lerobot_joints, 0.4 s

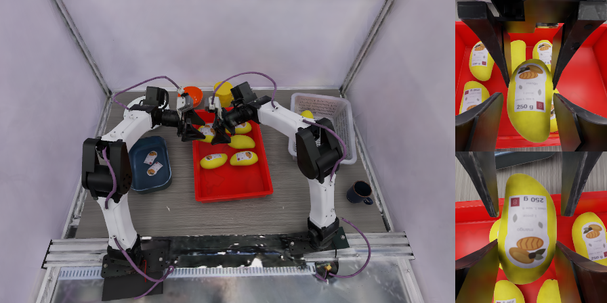R joints 25 117 93 -29 -49 -42, 392 9 145, 3 85 -52, 100 -7 -5, 56. L joints -14 116 90 -29 72 50, 400 47 178, -6 -96 -26, -100 5 5, 58. Camera -162 21 923, 52 -6 -85, -11 -99 0
{"right_j1.pos": 25.2, "right_j2.pos": 116.9, "right_j3.pos": 93.1, "right_j4.pos": -29.1, "right_j5.pos": -48.6, "right_j6.pos": -41.7, "right_grip.pos": 64, "left_j1.pos": -14.3, "left_j2.pos": 115.8, "left_j3.pos": 90.2, "left_j4.pos": -29.0, "left_j5.pos": 71.7, "left_j6.pos": 50.5, "left_grip.pos": 65}

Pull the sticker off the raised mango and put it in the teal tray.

{"right_j1.pos": 25.2, "right_j2.pos": 116.9, "right_j3.pos": 93.1, "right_j4.pos": -29.1, "right_j5.pos": -48.6, "right_j6.pos": -41.7, "right_grip.pos": 19, "left_j1.pos": -14.3, "left_j2.pos": 115.5, "left_j3.pos": 90.2, "left_j4.pos": -29.0, "left_j5.pos": 71.7, "left_j6.pos": 50.5, "left_grip.pos": 66}
